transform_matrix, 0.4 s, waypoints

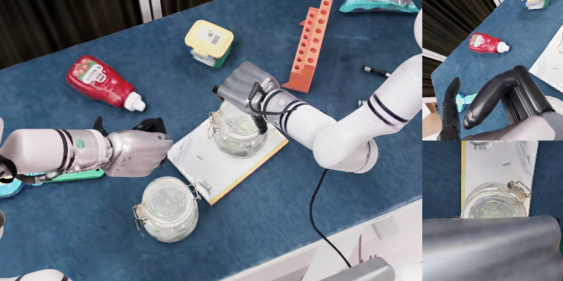R 428 -44 110, -7 13 -99, 92 38 -1, 88, tips -18 77 136, -29 150 144, -26 81 86, -41 79 74, -58 83 60. L 427 167 197, 69 2 -72, -46 -76 -46, 103, tips 6 68 145, 15 157 148, 22 81 90, 34 79 73, 52 87 62. Camera -1 195 1030, 40 -16 -90, -38 -93 0
right matrix: -0.375 0.924 -0.066 0.428 0.916 0.381 0.126 -0.044 0.142 -0.013 -0.990 0.110; gripper: 0.088; thumb: -0.018 0.077 0.136; index: -0.029 0.150 0.144; middle: -0.026 0.081 0.086; ring: -0.041 0.079 0.074; little: -0.058 0.083 0.060
left matrix: 0.552 -0.464 0.693 0.427 -0.655 -0.756 0.016 0.167 0.517 -0.463 -0.720 0.197; gripper: 0.103; thumb: 0.006 0.068 0.145; index: 0.015 0.157 0.148; middle: 0.022 0.081 0.090; ring: 0.034 0.079 0.073; little: 0.052 0.087 0.062

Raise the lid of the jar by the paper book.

right matrix: -0.371 0.927 -0.053 0.433 0.918 0.375 0.130 -0.042 0.140 -0.001 -0.990 0.107; gripper: 0.078
left matrix: 0.552 -0.464 0.693 0.427 -0.655 -0.756 0.016 0.167 0.516 -0.463 -0.720 0.197
